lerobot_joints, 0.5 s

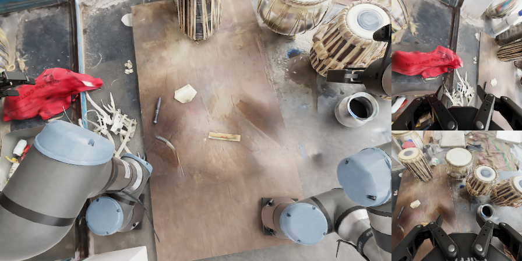R joints -71 -53 -112 -76 81 16, 377 -360 431, 49 0 -87, 1 -100 0, 88. L joints -24 -87 -103 -87 64 46, 408 603 264, 37 -28 -89, 29 -87 39, 88. Camera 82 -3 968, 26 4 -97, 3 -100 -3
{"right_j1.pos": -71.4, "right_j2.pos": -53.1, "right_j3.pos": -112.3, "right_j4.pos": -76.3, "right_j5.pos": 81.4, "right_j6.pos": 15.5, "right_grip.pos": 100, "left_j1.pos": -23.6, "left_j2.pos": -87.1, "left_j3.pos": -102.8, "left_j4.pos": -86.9, "left_j5.pos": 63.5, "left_j6.pos": 46.3, "left_grip.pos": 100}

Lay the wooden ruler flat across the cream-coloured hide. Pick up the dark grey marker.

{"right_j1.pos": -71.4, "right_j2.pos": -53.1, "right_j3.pos": -112.3, "right_j4.pos": -76.3, "right_j5.pos": 81.4, "right_j6.pos": 15.5, "right_grip.pos": 100, "left_j1.pos": -40.3, "left_j2.pos": -92.7, "left_j3.pos": -102.9, "left_j4.pos": -84.7, "left_j5.pos": 71.1, "left_j6.pos": 36.6, "left_grip.pos": 100}
